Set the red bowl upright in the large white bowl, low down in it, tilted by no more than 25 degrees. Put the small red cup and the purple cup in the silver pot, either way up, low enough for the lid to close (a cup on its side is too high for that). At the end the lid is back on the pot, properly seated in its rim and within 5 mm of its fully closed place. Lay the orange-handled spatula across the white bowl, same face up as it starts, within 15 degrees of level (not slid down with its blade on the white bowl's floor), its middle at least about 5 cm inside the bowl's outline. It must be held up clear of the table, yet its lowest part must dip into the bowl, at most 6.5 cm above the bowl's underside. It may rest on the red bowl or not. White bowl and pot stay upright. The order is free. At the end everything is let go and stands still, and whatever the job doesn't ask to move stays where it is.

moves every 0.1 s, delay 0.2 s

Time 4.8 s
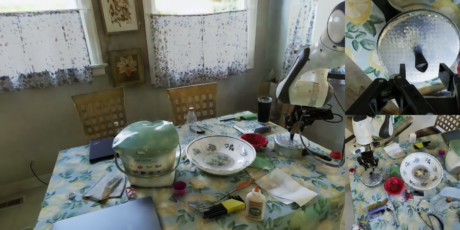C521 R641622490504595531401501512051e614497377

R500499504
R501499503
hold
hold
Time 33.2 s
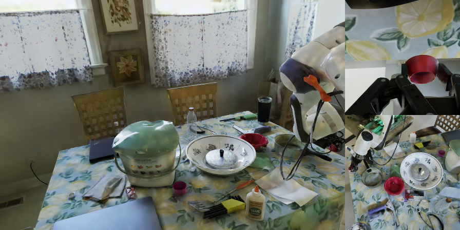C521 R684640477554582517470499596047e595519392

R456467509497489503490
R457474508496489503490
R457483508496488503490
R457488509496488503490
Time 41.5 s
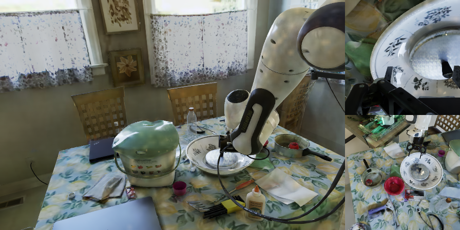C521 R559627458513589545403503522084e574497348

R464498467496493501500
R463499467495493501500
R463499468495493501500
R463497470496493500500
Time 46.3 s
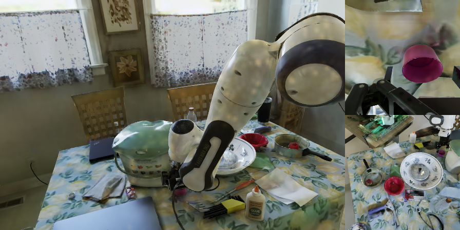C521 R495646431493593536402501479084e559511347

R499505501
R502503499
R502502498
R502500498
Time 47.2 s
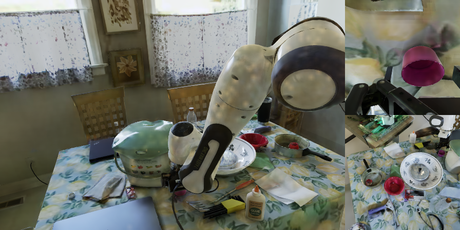C521 R495648432493593536402501478083e558513348

R503499498500499500460
R502499497500500500460
R502499497500500500460
R502499497499500500460
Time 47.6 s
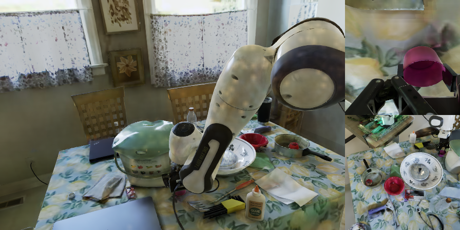C521 R495648432491593536403500478057e558513348

R502499497499500499460
R502499497
R502499497
R502499497
R501499498
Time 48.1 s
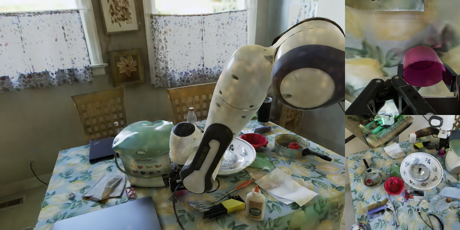C521 R495648432491593536403500477057e558513348

hold
hold
hold
hold
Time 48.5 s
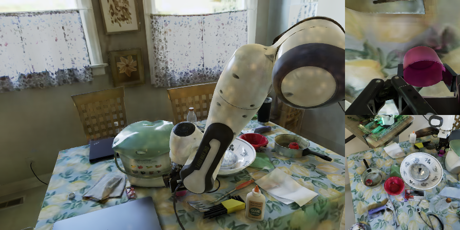C521 R495648431492593535403500477057e559512348

hold
R499499502
R499499502
R499499502
R499499502
R499499502
R499499502
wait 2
R501489497
R503478493
R507459486
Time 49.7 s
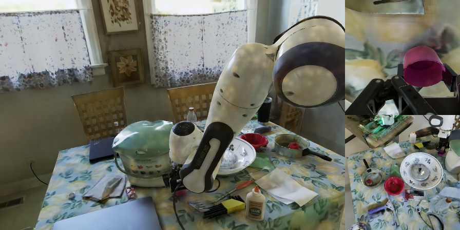C521 R495648431492593535403500477057e559511348

R512445479
R525442480500501500490
R536444483499504501490
R546459492499507501490
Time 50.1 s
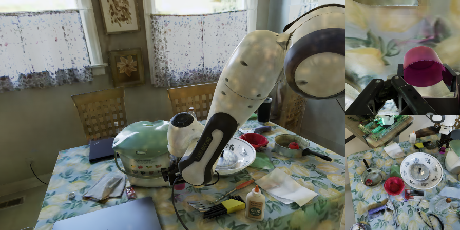C521 R495638430492593536403501477057e563506344

R550472500499509501490
R550484506499511501490
R548490510499511501490
R546493512500511501490
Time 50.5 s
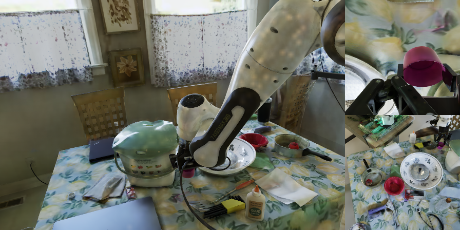C521 R506625430494593536402501482057e574496341

R544493514500511501490
R542493514500511502490
R541492514500511502490
R541491515501511502490
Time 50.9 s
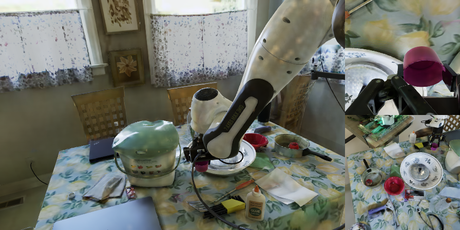C521 R520623435498593536400502492057e579493342

R541491516501512502490
R541491516501512502490
R540492516500511502490
R539492516500511502490
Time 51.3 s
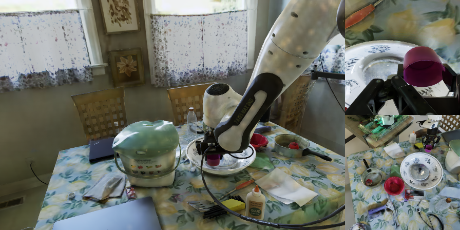C521 R533621441502593536400502502057e584491343

R539493517500511502490
R540493518501511502490
R540494519501511502490
R540494520501511502490
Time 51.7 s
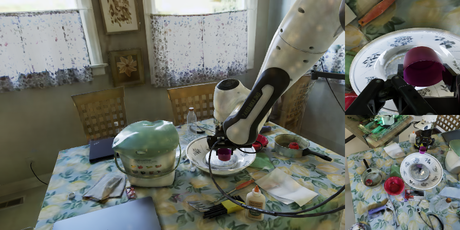C521 R546620447506593535401502512057e587489345

R540495520501511503490
R540495521501511503490
R540496521501511503490
R539497521501511502490
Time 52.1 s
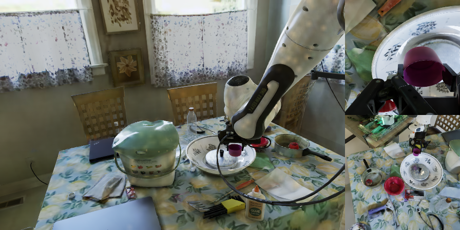C521 R559619453510593535403502522057e590489347

R539498522501511502490
R538499522501511502490
R538500524501511502490
R538501525502511502490
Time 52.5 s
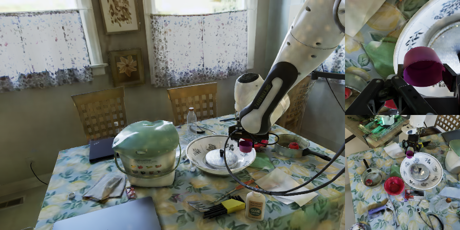C521 R572619458513593533405502533057e592489350

R538502527502510501490
R538503529502510500490
R538504531502510500490
R538506532503510499490
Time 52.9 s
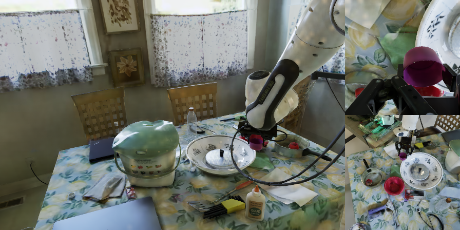C521 R585620463515594531410500543057e594489353

R538507533503510499490
R538509533503510499490
R538510533502510499490
R539510533502510498490
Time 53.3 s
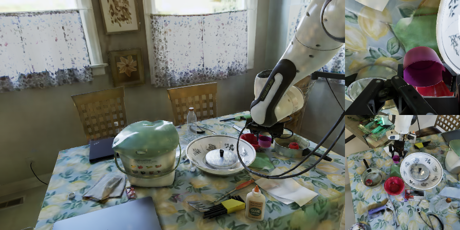C521 R597621468517594529415500552057e594491358

R540511533502510498490
R540511533502510498490
R540512533502510499490
R540513533501510499490
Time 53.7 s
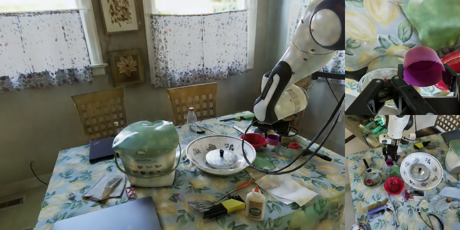C521 R610623475521594527420500560057e594494364

R540513532501510499490
R541514532501510498490
R540514532501510498490
R538519531501510499490
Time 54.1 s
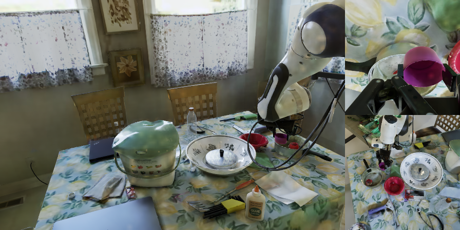C521 R622625481523594525427500568057e594498371

R537524530501510499490
R529533527501507499490
R521537524501505499490
R513537521
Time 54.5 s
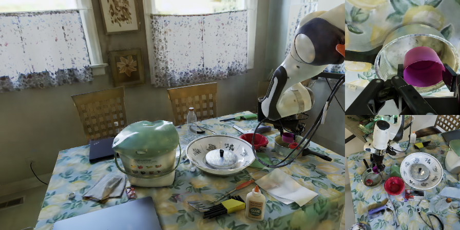C521 R634629487526594523434500575057e595503378

R505534517
R502529515
R500525512503500499490
R500521511503500499490
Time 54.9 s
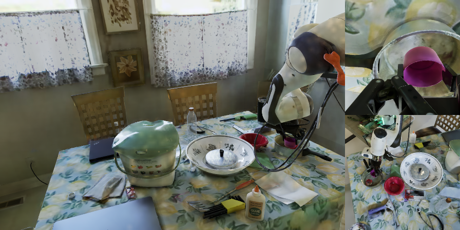C521 R638637489527594520437502577057e596509385

R501518510503500499490
R501516510504500499490
R501515509504500499490
R501514507504500500490
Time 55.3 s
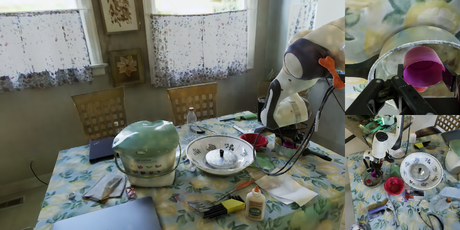C521 R637642489527594520436502577057e595512387

R501515505503500500490
R502512505503500500490
R503510505503500500490
R503508506503500500490
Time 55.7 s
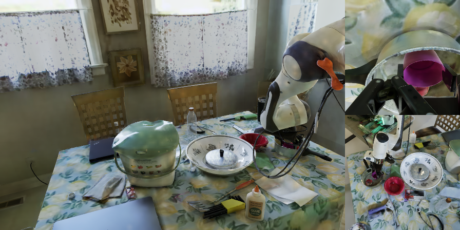C521 R637645489527594520436502577057e594513388

R502507506503500500490
R502506506503500500490
R502506506503500500490
R502506505
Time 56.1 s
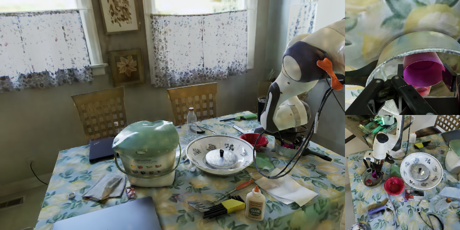C521 R637645489527594521436502577057e595514388

R502505504
R501503503
R500501502
R499499502
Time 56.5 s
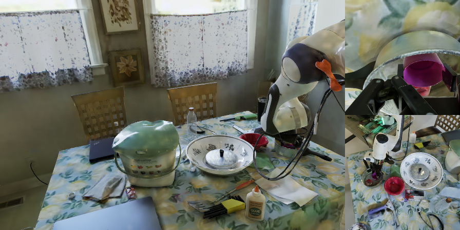C521 R637647490527594523436500577057e595515389

R499498502
hold
hold
hold
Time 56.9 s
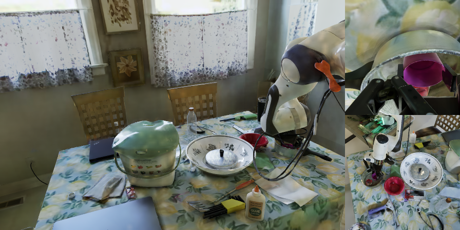C521 R637647491527593523436500577057e595515390

R500500498
R500500498
R500500498
R500500498
R500500498
R500500498
R500500498
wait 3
R500499499500500500514
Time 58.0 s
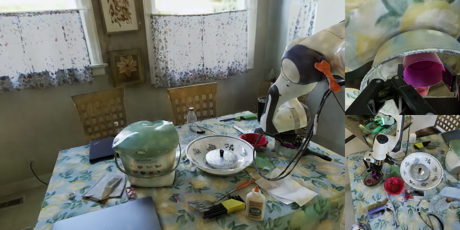C521 R637647491527593523436500577057e595515390

R500499499500500500511
R500499499500500500511
hold
hold
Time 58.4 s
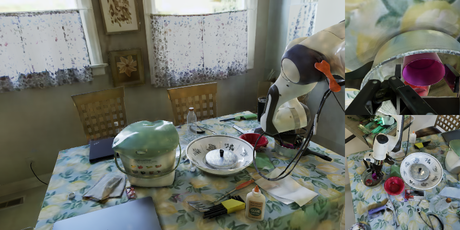C521 R637647491527593523436500577065e595515390

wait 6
R499486499
R498472499
R487455497500500500484
R475443494499500500484
R463447490499500501486
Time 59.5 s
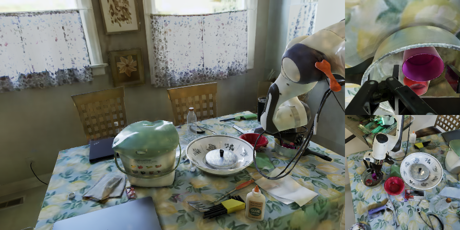C521 R638644491528593523436500577066e594514388

R457456488
R457467486
R460473487499501500500
R462475488
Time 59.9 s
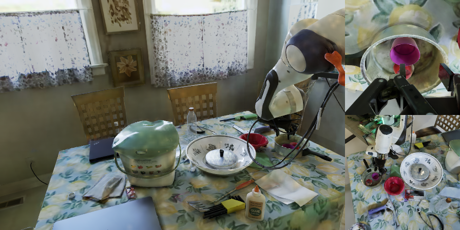C521 R627629491526594523435499576051e592506380

R462474490
R461475491500502500500
R460476491
R459479492500502500500
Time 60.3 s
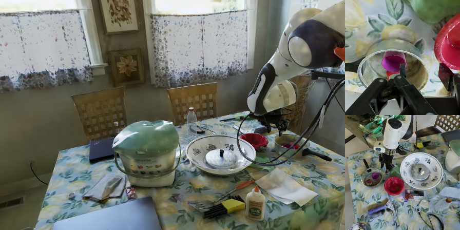C521 R615622488525594521435500576051e589502373

R458481493
R456485494500501499500
R455488496
R455492498501502499500
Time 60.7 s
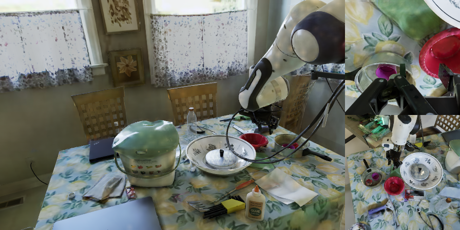C521 R602618485523595520435500576051e587499368

R455495499
R455500499501502499500
R455503500
R455508501
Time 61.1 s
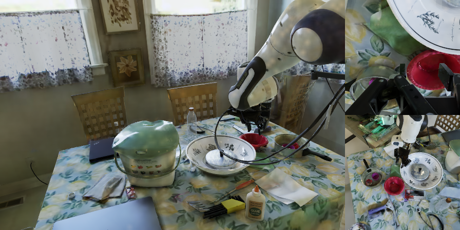C521 R588617482521596519434500575051e584499365

R455511502501502498500
R455515503501502498500
R455518504501502498500
R455520505501503498500
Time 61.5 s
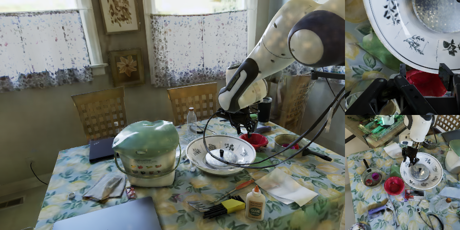C521 R574618479520596518434500575051e581500364

R456521505501503499500
R467517507502503499500
R470517507502503499500
R474516507501503499500
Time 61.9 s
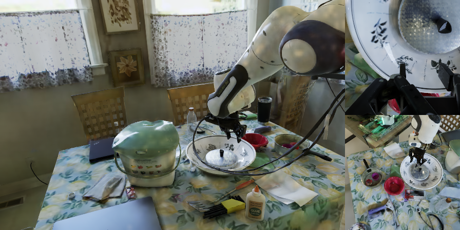C521 R562623477520597517433500574051e577503365

R475515507501503499500
R476514506501503499500
R479513507502503499500
R482512507502503499500
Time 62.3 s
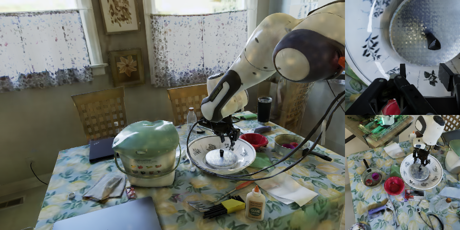C521 R555626476519597517433501574051e574507366

R484510506502503499500
R485510506501503499500
R485509506501503499500
R485510506501503499500
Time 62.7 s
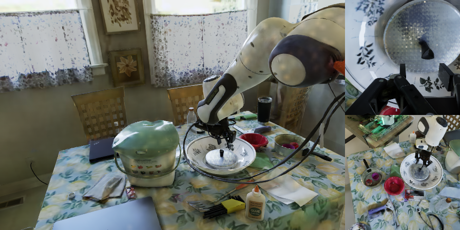C521 R552628476519597517433501574051e572509366

R487509506502503499500
R490508506502503499500
R492507506502503499500
R493506506502503499500
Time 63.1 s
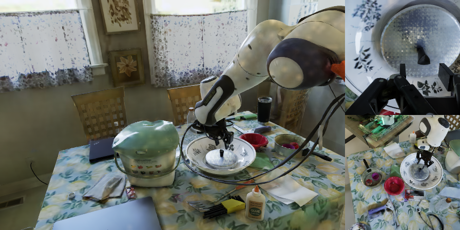C521 R549629476520597516433501574051e571510366

R494506506502503500500
R494506506
R494506505
R496504505
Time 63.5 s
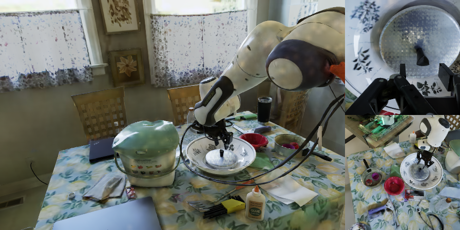C521 R549630476520597517434501575051e570510367

R498503503
R499501502
hold
R501498500
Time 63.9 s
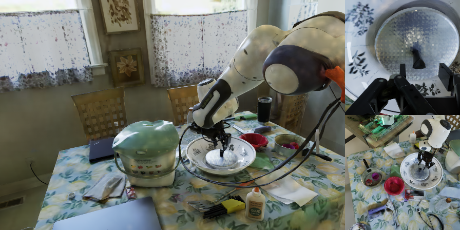C521 R547631477521596517435500576051e569512367

R501498500
R501498500
R501498500
R501498500
R501498500
R501498500
R501498499
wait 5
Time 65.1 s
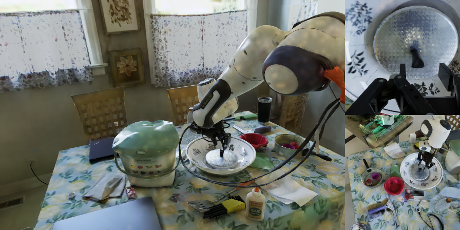C521 R547631478520596518435500576051e569512367

R501501498
R501501498
R501501498
hold
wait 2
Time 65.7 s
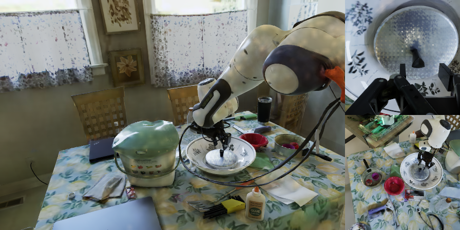C521 R547631478520596518436500576051e569512367

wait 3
R500510503
R501517505
R502519507
R503523508
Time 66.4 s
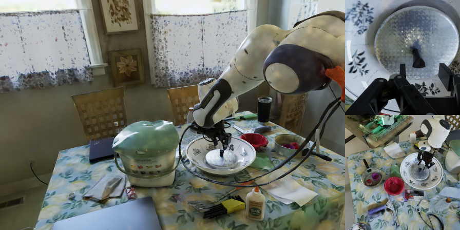C521 R547631478520596518435500576051e569512367

R504523509500500499500
R503523509
R502521509
R501518509
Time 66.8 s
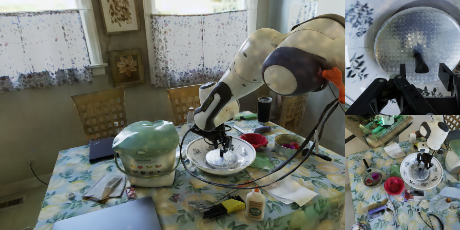C521 R548635478520596517435500576051e569513369

R500516510
R500516510
R500514510
R500512508
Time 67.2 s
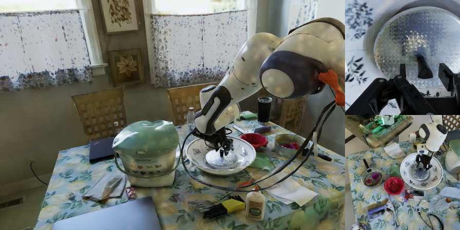C521 R549639478520596517435500576051e568515370

R501509505
R500508505
R500508505
R500508505
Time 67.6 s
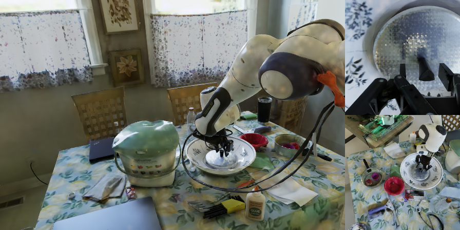C521 R550640478520596517435500576051e568516370

R500508505
R500508505500500500460
R500507505500500500460
R500505505500500500460
R499502505500500499462
R498500504500500500473
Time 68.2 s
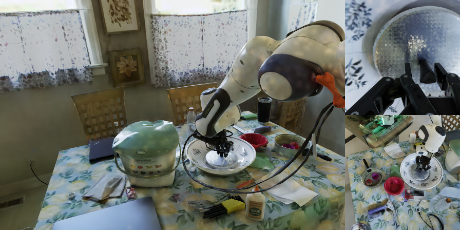C521 R550641478520596517435500576033e568516371

R498500502500500500479
R499500501500500500479
R499500500499500500479
R500500499
